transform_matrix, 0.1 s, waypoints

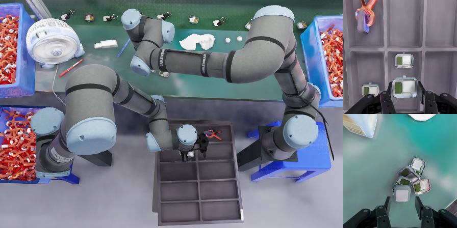R 358 115 65, -1 -19 -98, -59 -79 16, 51. L -27 -54 -97, 0 -1 -100, -100 -8 0, 49. Camera -266 11 1134, 32 0 -95, 4 -100 1
right matrix: 0.809 -0.588 -0.010 0.358 -0.579 -0.794 -0.187 0.115 0.102 0.157 -0.982 0.065; gripper: 0.051
left matrix: 0.082 -0.997 -0.002 -0.027 -0.997 -0.082 -0.005 -0.054 0.005 0.002 -1.000 -0.097; gripper: 0.049

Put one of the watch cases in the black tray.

right matrix: 0.809 -0.587 0.009 0.357 -0.573 -0.794 -0.203 0.112 0.126 0.159 -0.979 0.040
left matrix: 0.093 -0.996 -0.001 -0.030 -0.996 -0.093 0.007 -0.051 -0.007 0.001 -1.000 -0.132; gripper: 0.034
